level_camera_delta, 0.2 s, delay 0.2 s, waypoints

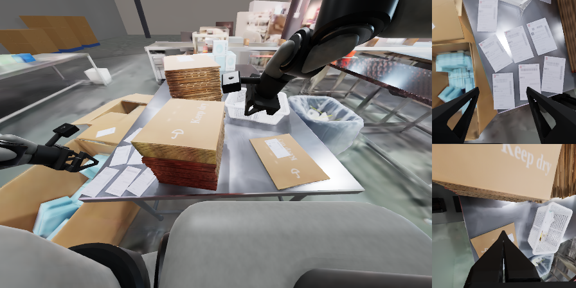R 99 203 327, -23 91 34, 2 -34 94, 0. L -496 374 276, 12 87 49, 96 3 -29, 88. Base. Camera 499, 0 72 69, 100 0 0

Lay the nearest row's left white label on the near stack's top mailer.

R477492492500502499500 L491575489500500500501 B500500500
